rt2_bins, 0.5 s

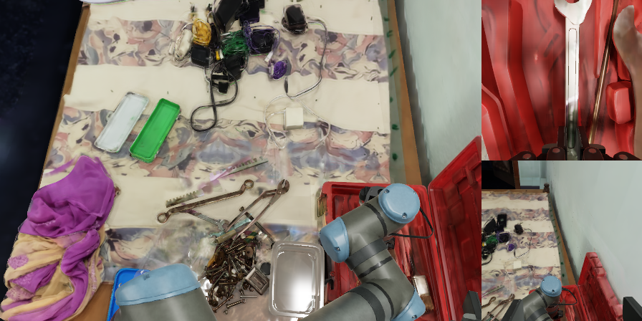R 270 -235 730, 80 -20 -57, -17 -98 10, 88. L 505 -261 60, 0 0 -100, -18 -98 0, 12. Camera 203 22 1160, 43 2 -90, 5 -100 0

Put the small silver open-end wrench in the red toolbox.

0 128 128 128 128 128 128 0 128 129 120 129 128 128 181
